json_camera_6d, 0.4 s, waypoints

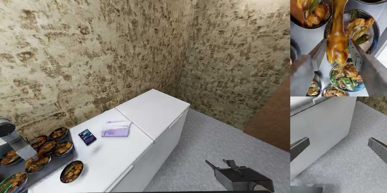R 390 358 516, -2 15 99, 100 -2 3, 92. L -649 353 551, -12 82 56, 88 35 -32, 32. Base. Camera 679, -1 -86 -52
{"right": {"position": [0.390, 0.358, 0.516], "rotation": [-0.027, -0.989, 0.144, 0.999, -0.023, 0.028], "gripper": 0.092}, "left": {"position": [-0.649, 0.353, 0.551], "rotation": [0.458, -0.451, 0.766, 0.880, 0.349, -0.322], "gripper": 0.032}, "base": [0.000, 0.000, 0.000]}

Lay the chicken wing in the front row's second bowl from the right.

{"right": {"position": [0.390, 0.358, 0.516], "rotation": [-0.027, -0.989, 0.146, 0.999, -0.024, 0.025], "gripper": 0.092}, "left": {"position": [-0.629, 0.378, 0.537], "rotation": [0.437, -0.464, 0.770, 0.890, 0.344, -0.298], "gripper": 0.021}, "base": [0.000, 0.000, -0.001]}
